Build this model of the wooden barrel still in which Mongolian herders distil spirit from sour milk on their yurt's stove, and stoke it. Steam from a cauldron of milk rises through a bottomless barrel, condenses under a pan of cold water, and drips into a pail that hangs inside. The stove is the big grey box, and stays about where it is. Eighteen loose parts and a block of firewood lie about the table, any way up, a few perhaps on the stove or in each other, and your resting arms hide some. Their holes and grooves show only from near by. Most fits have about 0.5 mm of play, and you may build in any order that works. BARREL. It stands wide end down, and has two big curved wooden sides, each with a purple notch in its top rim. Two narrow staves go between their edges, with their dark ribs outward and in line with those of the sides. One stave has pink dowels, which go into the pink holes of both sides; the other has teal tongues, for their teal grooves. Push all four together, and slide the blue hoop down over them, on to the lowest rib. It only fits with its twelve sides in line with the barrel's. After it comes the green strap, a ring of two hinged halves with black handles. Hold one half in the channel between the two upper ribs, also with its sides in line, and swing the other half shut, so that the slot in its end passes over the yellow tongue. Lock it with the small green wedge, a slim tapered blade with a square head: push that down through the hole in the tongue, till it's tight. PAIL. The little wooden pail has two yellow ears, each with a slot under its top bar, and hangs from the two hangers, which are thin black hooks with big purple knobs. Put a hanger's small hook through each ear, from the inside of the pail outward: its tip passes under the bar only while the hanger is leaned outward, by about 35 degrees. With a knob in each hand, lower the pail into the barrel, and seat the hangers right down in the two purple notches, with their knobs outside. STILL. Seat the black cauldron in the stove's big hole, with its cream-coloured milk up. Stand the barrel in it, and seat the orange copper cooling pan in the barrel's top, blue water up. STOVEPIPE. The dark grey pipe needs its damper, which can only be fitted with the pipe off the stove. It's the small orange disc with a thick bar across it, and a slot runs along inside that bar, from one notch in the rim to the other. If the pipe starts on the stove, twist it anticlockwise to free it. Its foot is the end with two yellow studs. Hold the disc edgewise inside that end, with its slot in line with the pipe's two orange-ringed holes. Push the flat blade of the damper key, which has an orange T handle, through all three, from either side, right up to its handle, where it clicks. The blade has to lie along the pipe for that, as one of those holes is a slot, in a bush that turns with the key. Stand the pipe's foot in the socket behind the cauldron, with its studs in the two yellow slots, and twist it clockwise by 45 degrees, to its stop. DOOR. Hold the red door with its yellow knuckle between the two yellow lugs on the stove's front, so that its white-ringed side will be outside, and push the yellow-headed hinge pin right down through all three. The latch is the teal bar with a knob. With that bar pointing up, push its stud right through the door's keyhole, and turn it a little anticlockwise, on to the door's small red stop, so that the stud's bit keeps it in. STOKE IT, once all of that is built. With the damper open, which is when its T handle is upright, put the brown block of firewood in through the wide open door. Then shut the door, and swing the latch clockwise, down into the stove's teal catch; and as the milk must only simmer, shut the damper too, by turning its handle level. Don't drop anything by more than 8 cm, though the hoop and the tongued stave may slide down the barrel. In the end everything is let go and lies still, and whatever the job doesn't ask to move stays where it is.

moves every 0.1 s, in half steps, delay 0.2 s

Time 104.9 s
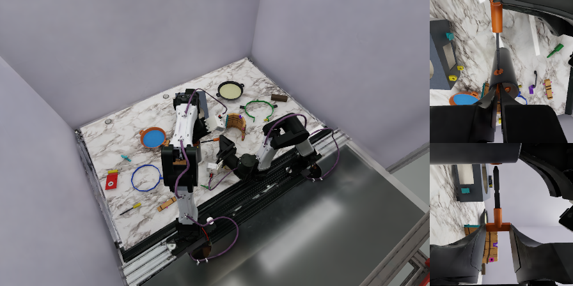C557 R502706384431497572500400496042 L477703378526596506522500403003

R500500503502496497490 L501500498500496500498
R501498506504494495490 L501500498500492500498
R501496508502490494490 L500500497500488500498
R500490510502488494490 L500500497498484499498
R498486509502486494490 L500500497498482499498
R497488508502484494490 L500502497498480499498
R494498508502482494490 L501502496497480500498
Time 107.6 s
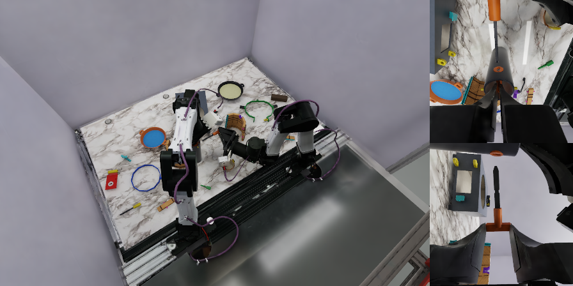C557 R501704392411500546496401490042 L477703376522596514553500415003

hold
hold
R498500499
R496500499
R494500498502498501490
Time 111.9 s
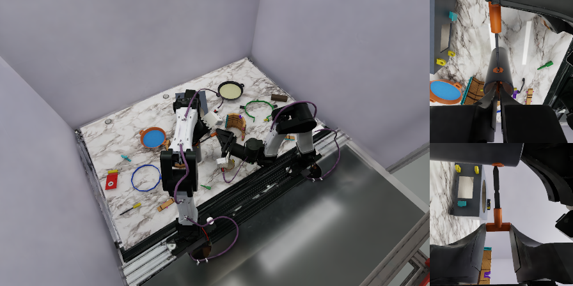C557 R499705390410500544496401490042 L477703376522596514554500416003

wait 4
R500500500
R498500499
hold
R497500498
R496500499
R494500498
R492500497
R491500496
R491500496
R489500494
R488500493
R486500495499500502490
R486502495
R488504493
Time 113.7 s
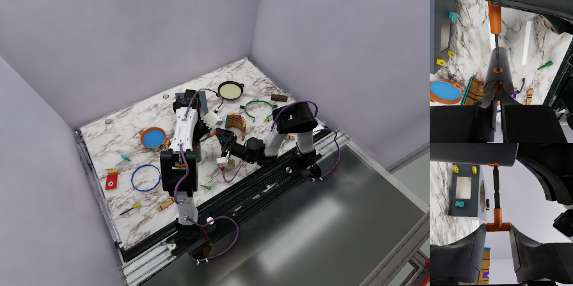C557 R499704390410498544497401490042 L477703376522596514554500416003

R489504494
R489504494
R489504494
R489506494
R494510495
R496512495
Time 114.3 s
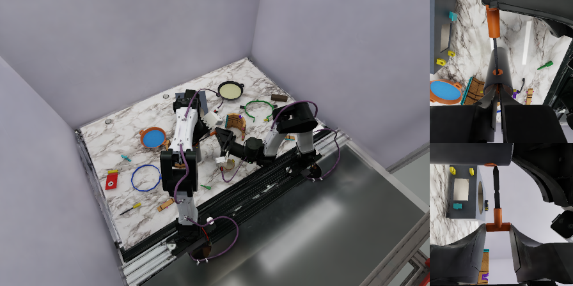C557 R498702390410497544499400491042 L477703376522596514554500416003

R499510494
R499508494
R500506497
R500506497
R498506499
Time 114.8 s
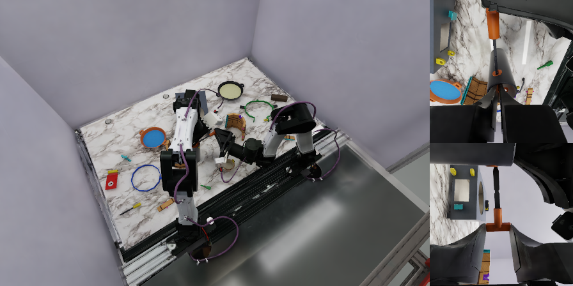C557 R497703390411497545499400491042 L477703376522597514554500416003

R498506499
R498506499
R498506499
R498506499
R498506499
R498504499
R498506499
R498506499
R498506499
R498508499
R498508499
R500508500
R502506501
R502504504
R504502505
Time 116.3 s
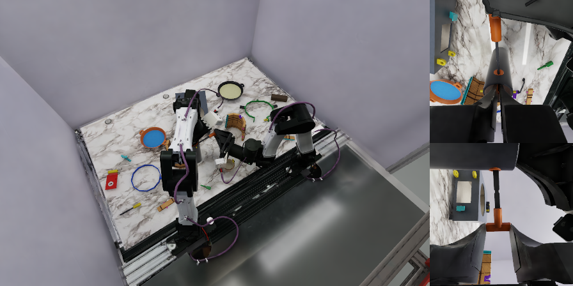C557 R497704389410498543498400491042 L477703376522596514554500416003

R504500505
R504500505
R504500505
R504500505
R504500505
R502500504
R502500504
R502500504
R502500504
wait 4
R502500501
R500500500
R497502500
R496502499
R494502498
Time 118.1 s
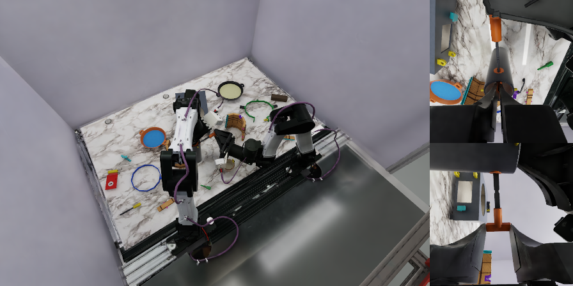C557 R497704389410498543498400491042 L477703376522596515554500416003

R492502497
R491502496
R489504494
R489504494
R490504493
R489504492
R489506492501496498490
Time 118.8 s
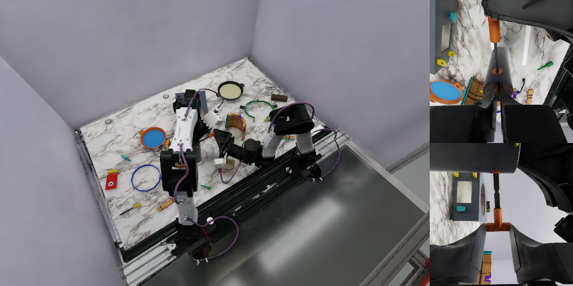C557 R496704389410498544498400491042 L477703376522596515554500416003

R490506490
R492506491
R492506491
R492506491
R492506491
R493506492
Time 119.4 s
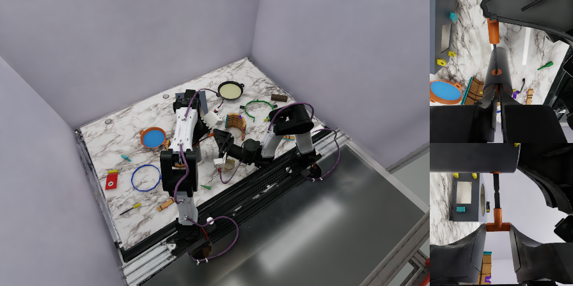C557 R496704389410497544498400491042 L477703376522596515554500416003

R495506494
R495504494
R496506492
R498506493
R498504493
R498504493
R498504496
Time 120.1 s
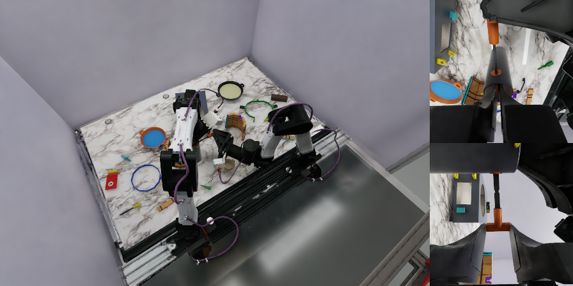C557 R495704389410497544499400491042 L477703376522597514554500416003

R498504496
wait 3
L500500503
hold
R501502496 L499500504
R501502496 L499500504
R501502496 L499500504
R502502494 L498500506
R502502494 L498500506
R502502494 L500500507
R501502496 L501500506
L501500508
L501500508
L501500508
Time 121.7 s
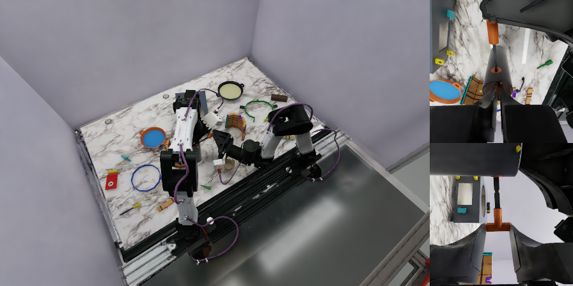C557 R495705388410498544498400491042 L477703375522597513553500415003

L501500508
L501500508
L501500508
L502500507
L502498507
L502498504
hold
R502500504 L494500501
R502500504 L493498500
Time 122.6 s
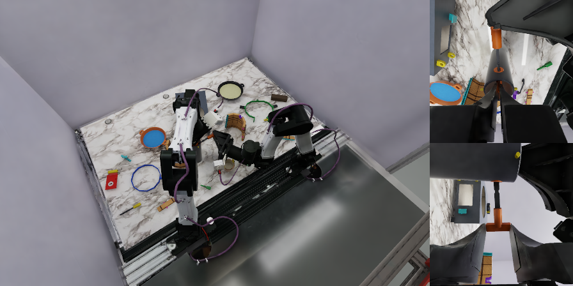C557 R495705388410498543498400490042 L478703376524596514553499415003

R504500505 L494498501
R500500503 L494498501
R499500502 L494498501
R497500500499500502490 L493498500
R496502499 L493498500
R491502498 L493498500
R490502497498500503490 L496498499
R488502496
R490502497
R487502498496502505490
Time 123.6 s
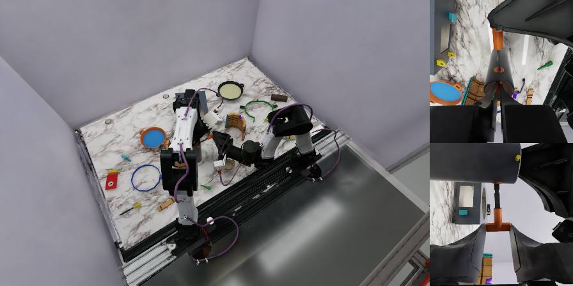C557 R495705387409498542498400490042 L477703376523596514553499415003

R486502495496502505490
R485502494496502505490
R485502494495502504490
R483502492495502504490 L503498500
R483502492495502504490 L504498498
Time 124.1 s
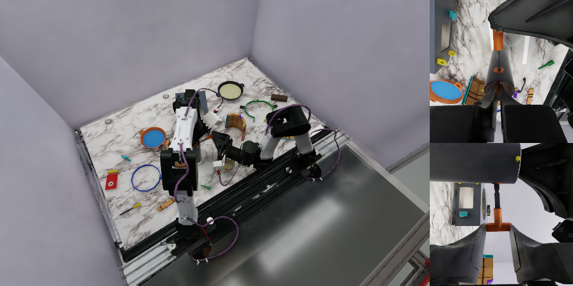C557 R494705387409497542499400491042 L477703376521597514553500415003

R482502491495502504490 L504498498
R484502491495502504490 L504498498
R484502491495502504490 L504498498
R483502490495502504490 L504498498
R483502490495500504490 L506498499
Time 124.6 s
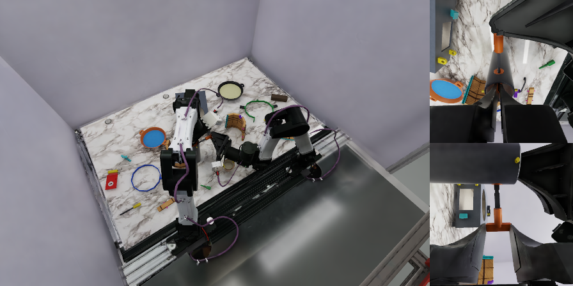C557 R493705386410496543500400491042 L477703376521597514553501415003

R484502491495500504490 L506498499
R486502492495500504490 L507500498
R486502492 L508500499
R486502492 L508498499
R486502492 L508500499
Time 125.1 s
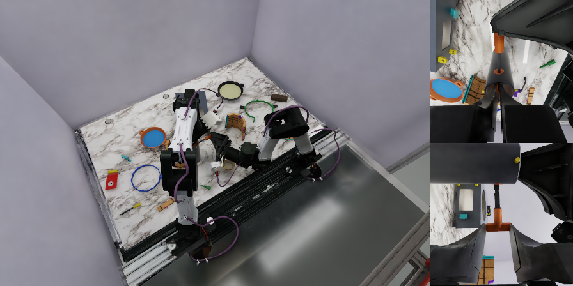C557 R492705386410496544500400491042 L476703376520597514554501416003

R490502493 L510500500
R494500495 L514500501499502494498
R494500495 L514500501499502494498
R494500495 L514500501499502494498
R494500495 L514500501499502494498
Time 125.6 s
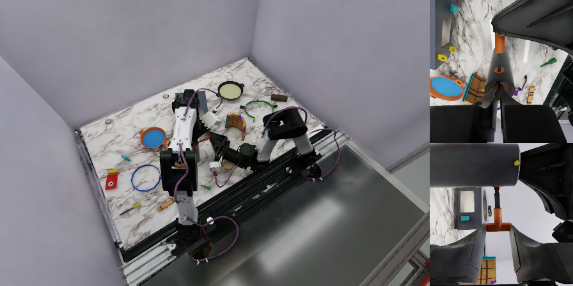C557 R491706386411495545502400493042 L475703376519597514554501416003

R495500496 L514500501499502494498
R495500496 L514500501499502494498
R495500496 L513500502499502494498
R495500496 L513500502499502494498
R494500495 L513500502
R495500496 L512500501
R495498496 L510500503
R497498498 L508500503
L494502501
L493502500
L493502500
L493502500
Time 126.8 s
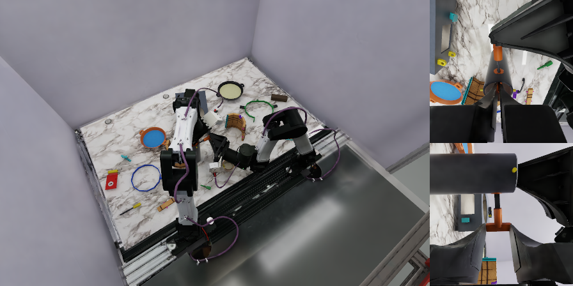C557 R491706385410495544503400494042 L478703376523596514553500415003

L493502500
L493502500
L493502500
L493500500
L493500500
L493500500
L493500500500502503498
R502500501501504498490 L496500499500504503498
R503500500500506500490 L496500499500506503498
R504500498500508500490 L494500501500508503498
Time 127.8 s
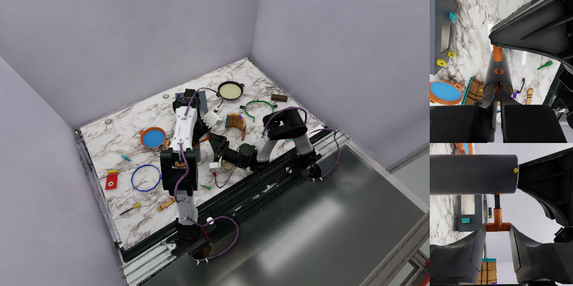C557 R490706385410495543502400494042 L477703376523596514553499415003

R504500498500512500490 L494500501500512503498
R504500498500514500490 L496500499499514504498
R502500497500514500490 L496500499500512503498
R499502494500512500490 L495500496499510502498
R498502493500510500490 L495502496499506502498
R496502492502508501490 L495502496499506502498
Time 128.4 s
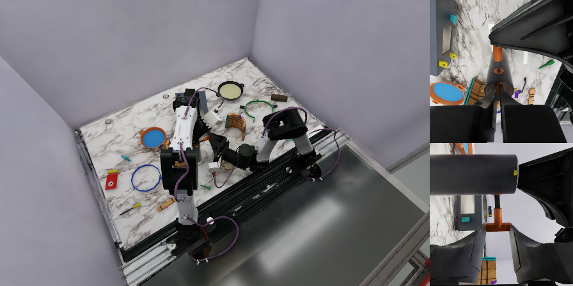C557 R491706385411495545502400494042 L477703377523596513550500414003

R494502491502508501490 L498502496
R493502490502506501490 L498502496
R493502490500506500490 L498502496
R491502488 L501502496
R490502487 L501502496
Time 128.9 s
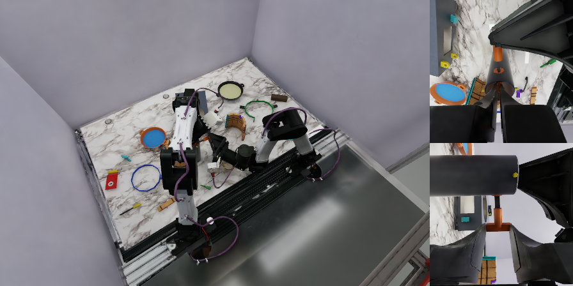C557 R490706385412495547502400493042 L477703377523596513549500413003

R488502486 L501502496
R486502485 L501500496
R486502485 L504502495
R485502484 L504502495
R485504484 L505502496
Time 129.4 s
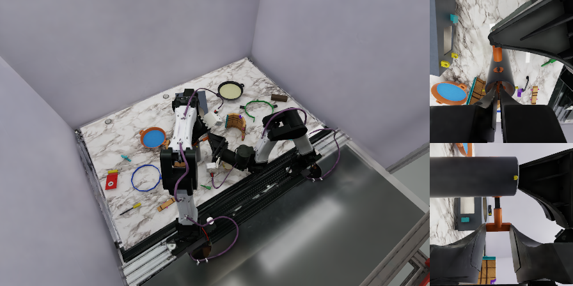C557 R490705385412496548501400493042 L476703377522597513547501412003

R486502485 L505502496
R488502483 L507502498
R489502484 L510500497
R489502484 L510500497
R489502484 L508502499
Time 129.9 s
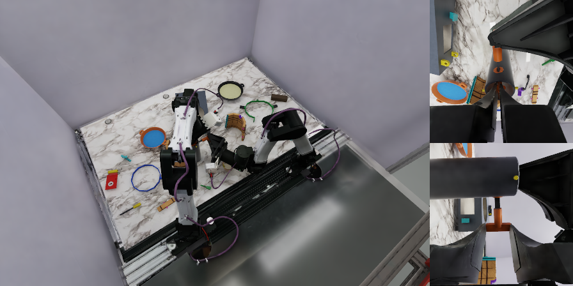C557 R489705384413496548501400494042 L475703377521597513547501412003

R489502484 L508502499
R489502484 L508500499
R489502484 L508500499
R489502484 L508500499
R489502484 L508502499
R489502484 L508502499
R491502486 L510502500
R491502486 L508502499
R490504487500500503490 L510500500500496497498
R490502487500498503490 L508502499500494497498
R490502487502494501490 L508502499500492497498
R493504490500492500490 L510502497500490497498
R494504491500490500490 L507502498500488497498
R495504494500490500490 L505502496500488497498
R496504495500492500490 L504502498498490499498
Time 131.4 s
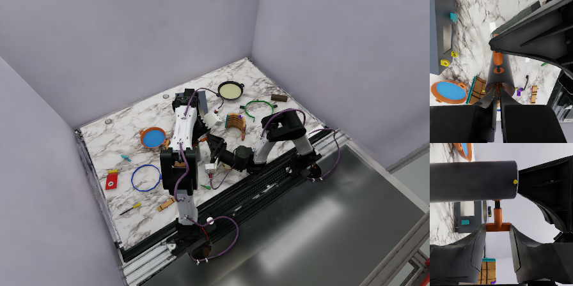C557 R488705384412495548502400493042 L476702377521597513548501413003

R496504495500492500490 L504502498498490499498
R498504496500492500490 L504502498500492497498
R498504496500492500490 L503502500501492498498
R498504496500492500490 L503502500501494498498
R498504496500492500490 L503502500501494498498
